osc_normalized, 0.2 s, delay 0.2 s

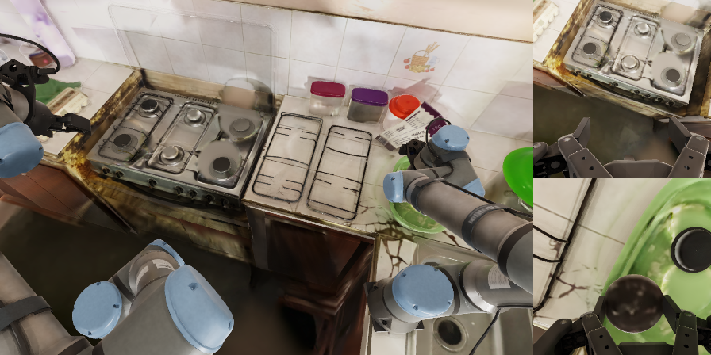R 346 -497 86, 8 1 -100, 8 -100 0, 67. L 368 442 435, 48 1 -88, 0 -100 -1, 88. Camera -139 -22 956, 55 -1 -83, -5 -100 -2

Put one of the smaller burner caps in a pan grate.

[0.282, 0.351, 0.007, 0.000, 0.006, -0.097, -0.31, 0.000, 0.000, 0.000, 0.000, 0.000, 0.000, -1.00]
